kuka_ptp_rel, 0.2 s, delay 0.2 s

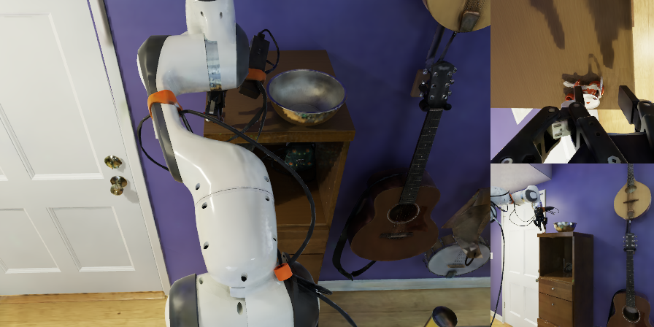R joints 33 0 -23 -70 -2 90 -73, 580 85 641, 33 2 -94, -94 12 -33, 40. Camera -207 2 1199, 74 2 -68, 3 -100 0

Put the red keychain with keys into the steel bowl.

PTP_REL {A1 0.02, A2 -0.19, A3 0.02, A4 -0.63, A5 -0.08, A6 0.45, A7 0.04}
GRIP(39.9)
